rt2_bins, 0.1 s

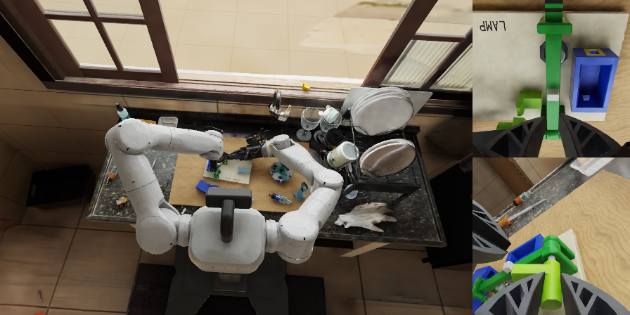R 437 20 56, -9 95 -29, 80 -11 -60, 14. L 401 76 91, 28 -4 -96, 11 99 -1, 20. Camera -178 -25 1209, 47 2 -88, 6 -100 1

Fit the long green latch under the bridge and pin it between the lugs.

0 128 128 128 128 128 128 255 128 128 130 128 128 128 199
